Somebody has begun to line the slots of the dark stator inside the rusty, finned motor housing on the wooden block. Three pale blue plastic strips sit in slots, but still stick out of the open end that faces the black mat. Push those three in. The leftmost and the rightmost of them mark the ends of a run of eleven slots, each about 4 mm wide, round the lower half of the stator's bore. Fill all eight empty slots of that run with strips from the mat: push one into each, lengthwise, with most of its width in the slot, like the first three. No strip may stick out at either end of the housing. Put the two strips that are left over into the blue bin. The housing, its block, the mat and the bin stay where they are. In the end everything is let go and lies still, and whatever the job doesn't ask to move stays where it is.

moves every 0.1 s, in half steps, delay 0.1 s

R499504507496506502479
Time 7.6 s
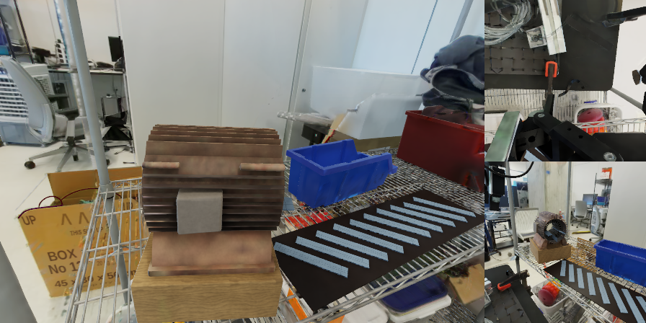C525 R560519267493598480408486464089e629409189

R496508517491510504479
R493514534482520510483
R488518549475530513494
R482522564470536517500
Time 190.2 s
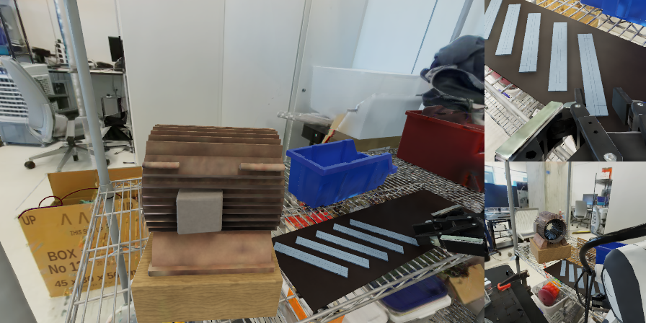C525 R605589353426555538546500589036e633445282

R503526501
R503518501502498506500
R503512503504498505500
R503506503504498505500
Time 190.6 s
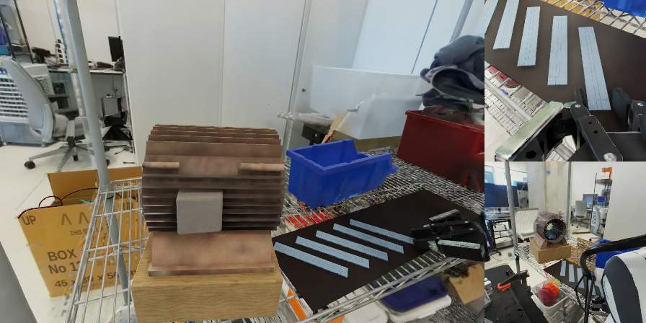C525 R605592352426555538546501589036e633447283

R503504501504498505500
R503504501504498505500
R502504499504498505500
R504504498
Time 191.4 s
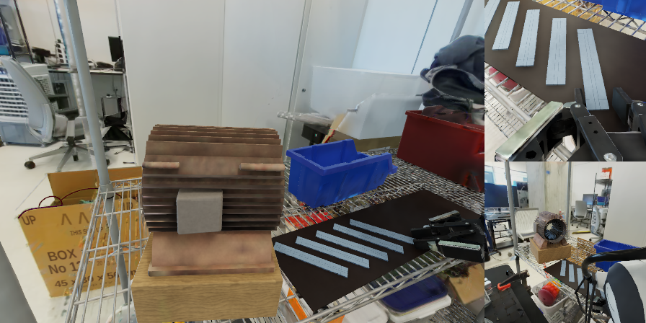C525 R605592353424552539546500589036e635449284

R500504500
R500504500
R500504500
R500504500499500498464
R500504500499500498464
R502504499499500498468
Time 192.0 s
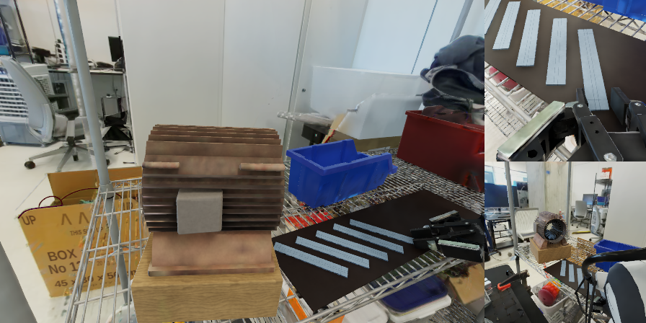C525 R605592353424552538545500589027e635449284

R502504499498500496478
R502504499499500498478
R502504499498500496478
R502504499
R502504499
R502504499
R501504497
R501504497
R501504497
R501504497
R501504497
R497482497495498498490
R494460496493498499490
R475440491478492501490
R455422487466488506490
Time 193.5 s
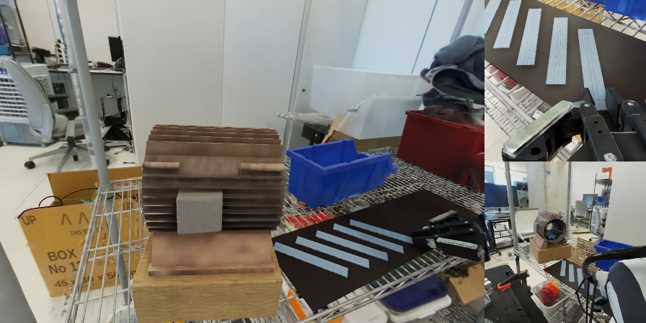C525 R605592353424553536543501590021e634448283

R437412486456484508490
R426408486452484510490
R423410483451482512490
R423414478449482513490
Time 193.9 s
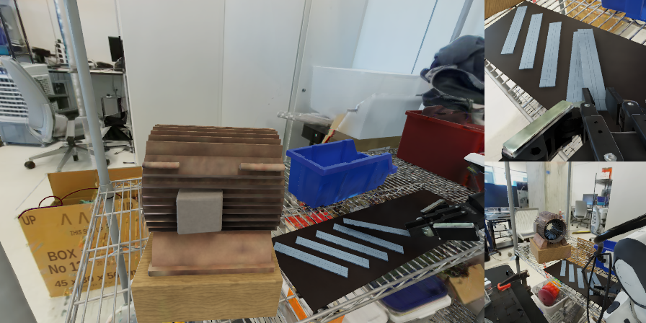C525 R598584351421558518535519592021e629444282

R426420475447482514490
R431422475445484515490
R431422475445484515490
R431422477445482515490
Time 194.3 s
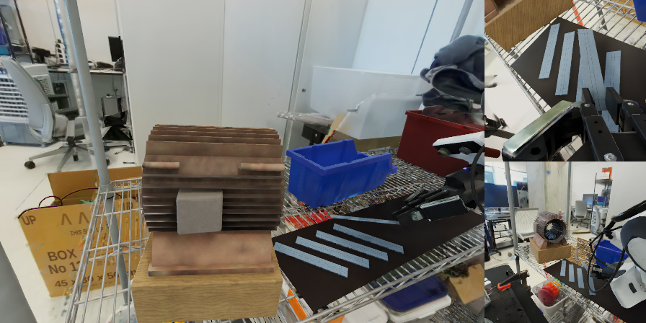C525 R587576349417556496525542587021e625442281

R431426477445480513490
R432432479445480513490
R430436480445480513490
R430438480443480514490
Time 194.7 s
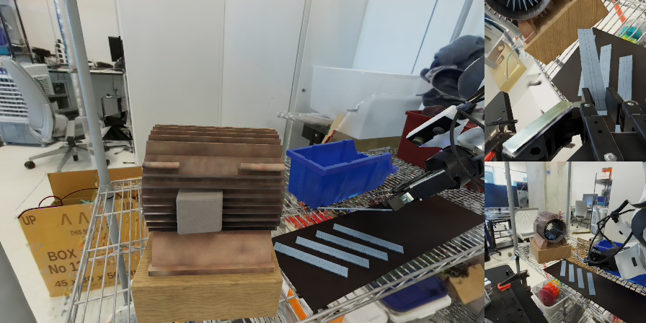C525 R577566346416549475514563576021e622444283

R425442482445478513490
R426446486451480512490
R437454490459482511490
R446466495470486511490
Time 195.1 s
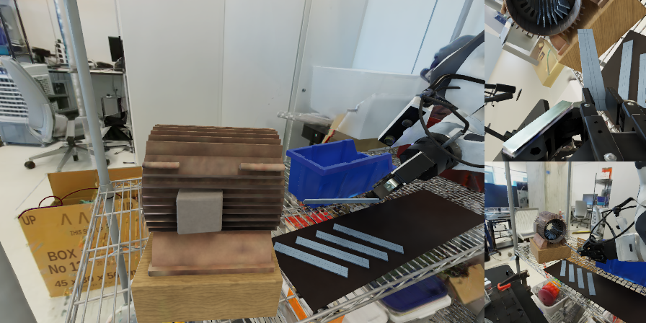C525 R566560344418537457505580560021e620451286

R454474498481490510490
R462478499485492511490
R468478496489494509490
R472474497489496509490
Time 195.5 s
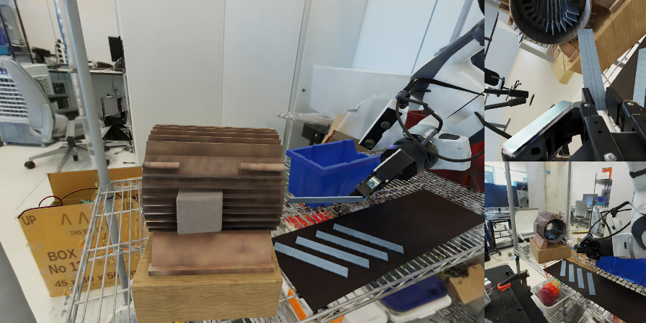C525 R560560343419532451500584554021e618457289

R475472498491496508490
R475470498491496508490
R475470498491496508490
R475470498491496508490
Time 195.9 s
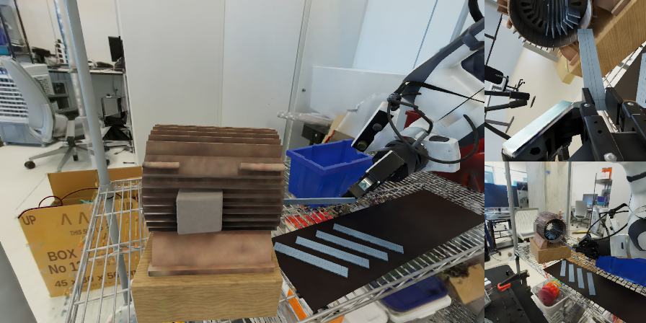C525 R556561344419530449498585553021e617460290

R481470497491498508490
R488468497492498506490
R492468497492500506490
R495466498492500506490
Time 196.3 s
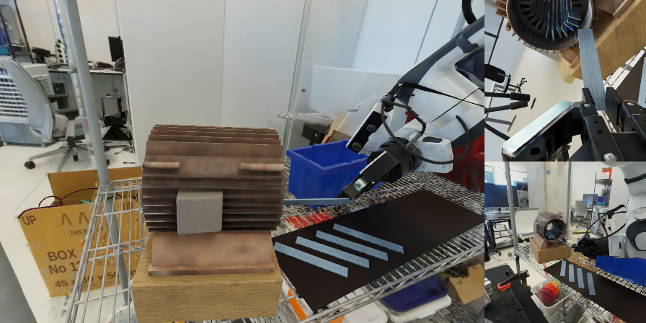C525 R554562344420529448497585552021e616461290

R494466496492500508490
R496466495492500508490
R495470498494500507490
R498478501495502504490
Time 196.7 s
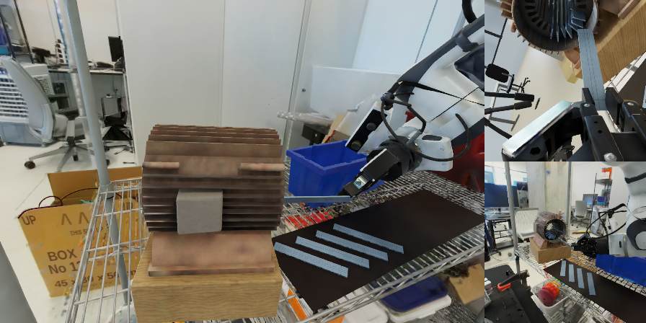C525 R553560343420527447496586551021e617461290

R499484503
R501490502
R502494499
hold
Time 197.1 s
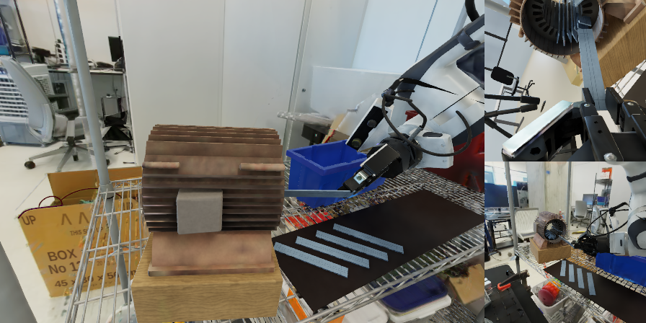C525 R553558343419525447495587549021e617461290

hold
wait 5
R500502496
R500502496
hold
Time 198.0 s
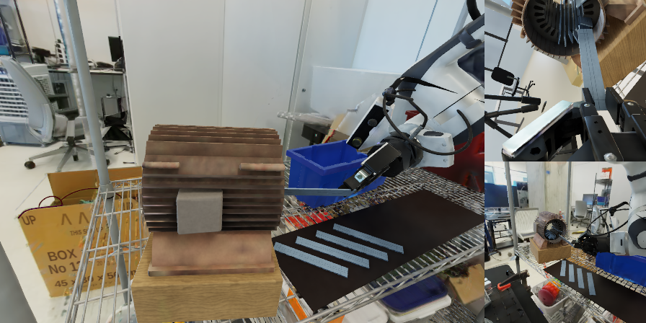C525 R553557343419525447494587549021e617461290

hold
hold
hold
R499504503
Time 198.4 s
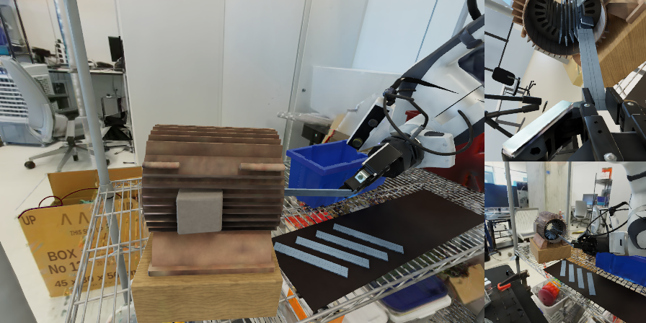C525 R553557343419524447494587549021e617460290

R483508505503498503490
R468512507502498506490
R466512508502498506490
R462516508502498506490
R463520509502498506490
R466520512502498506490
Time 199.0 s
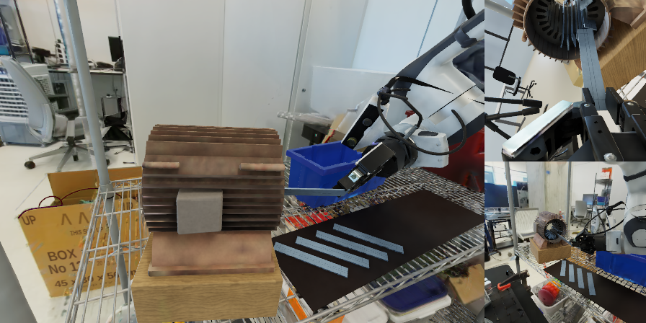C525 R549556342419524446493587549021e616461290

R475520513502498506490
R478518516
R478518516
R477518517
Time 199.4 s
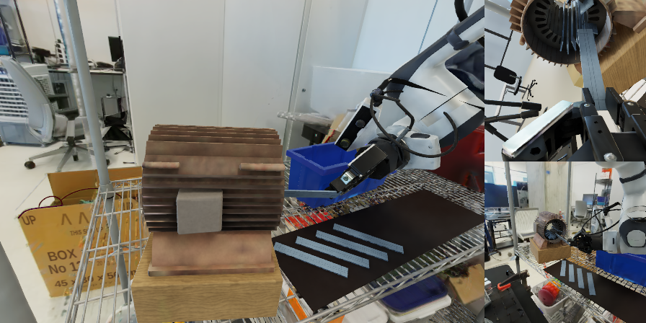C525 R546557342419523446492587549021e615462290

R474518515
R473518514
R480518513
R487516514
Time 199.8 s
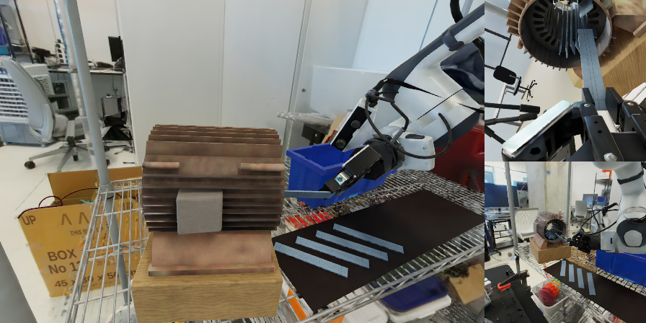C525 R543558342419523446492586549021e614462290

R491514515
R494514516
R494514516
R494514516
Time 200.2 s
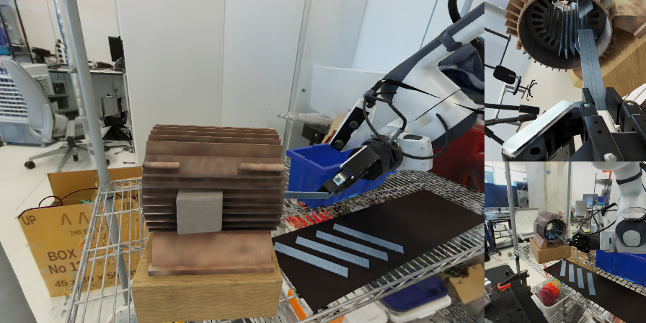C525 R542558341419523446491586550021e613462290

R496512515
R496508511
R497502508
R499498503
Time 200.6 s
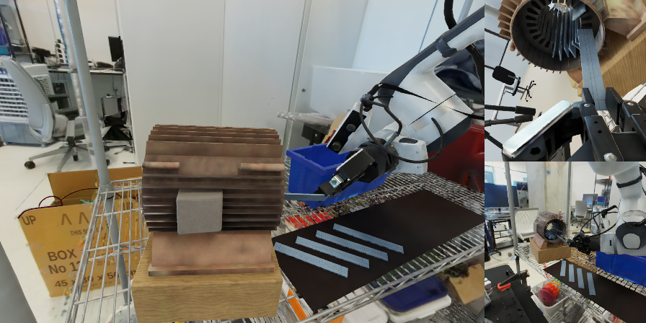C525 R542560343419523446491586550021e613465291

R500494500
R504492498
R503492497
R505494496
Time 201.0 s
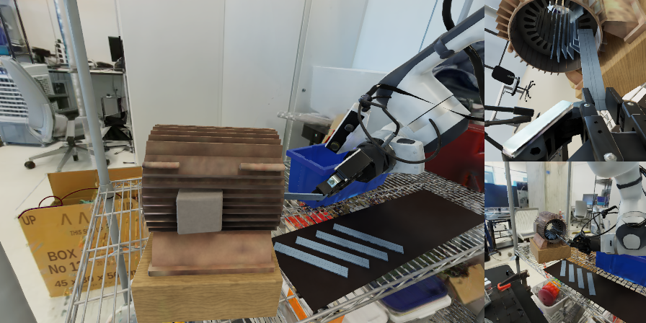C525 R541560344419523446491586551021e613466292

R505496496
R503496497
R503498497
R503498497
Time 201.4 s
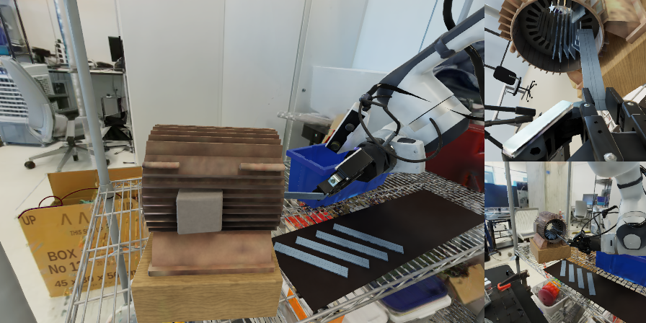C525 R541560344419522446490586550021e613466292

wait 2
R494498496
R489500496
R488500497
R488500497
R490502498
R490502498
R488504497
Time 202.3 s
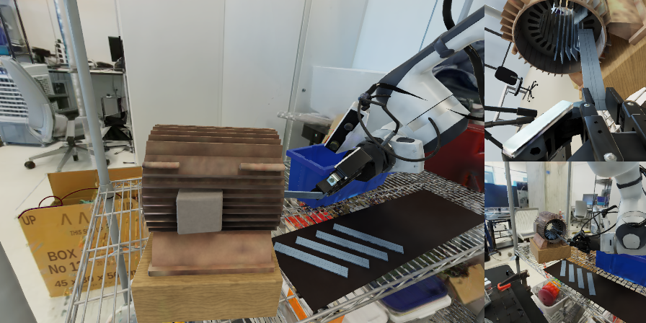C525 R541559344419521446490586549021e613466292

R481504497
R484504498
R487504499
R489506500
R492506501
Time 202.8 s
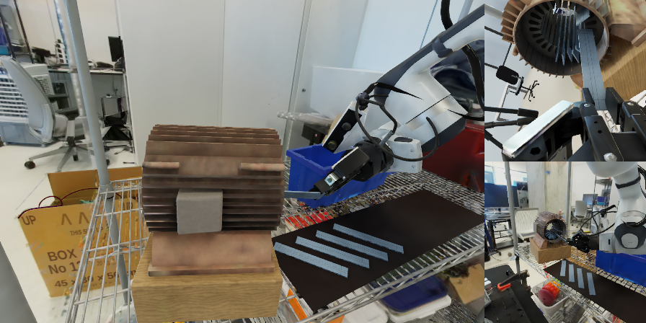C525 R539559343419521445489586549021e613466292

R493506503
R493506503
R494506502
R497504499
hold
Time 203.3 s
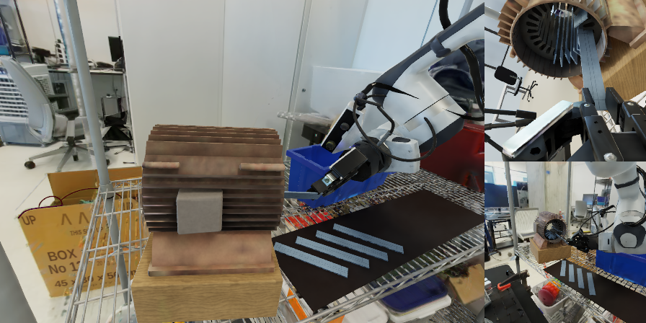C525 R538560343419522446490586550021e612466292

hold
hold
hold
R503498501
R503498501
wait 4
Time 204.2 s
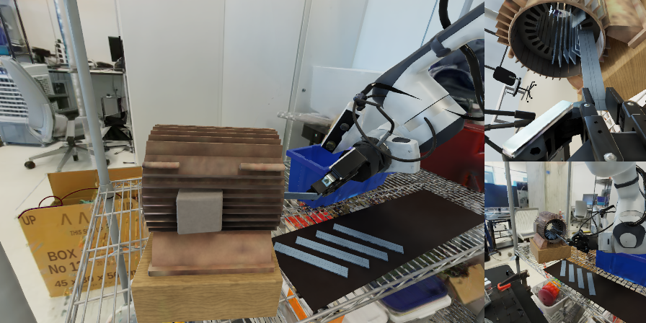C525 R538560343419522446491586550021e612466291

hold
R495498498
R488496497498500501490
R481494497
R475494498499502498490
R471496497
R468496496
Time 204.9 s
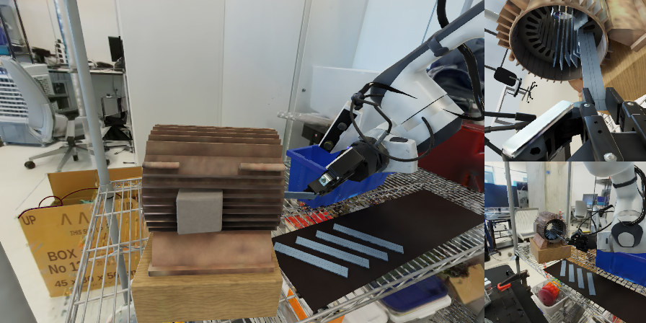C525 R536559343419522446490586550021e611466291

R466494497
R464494498498502496490
R462496497
R462496497
